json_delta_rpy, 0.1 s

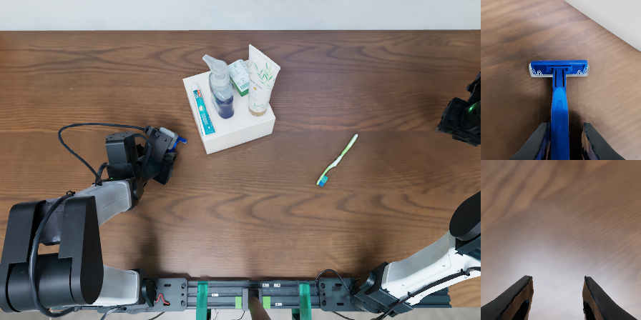R 359 -455 132, 16 -8 -98, -48 -88 0, 31. L 346 217 14, 60 -34 -72, -48 -88 1, 23. Camera 65 33 788, 32 0 -95, 0 -100 0

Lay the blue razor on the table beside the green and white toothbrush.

{"left": {"grip": 0.11}}
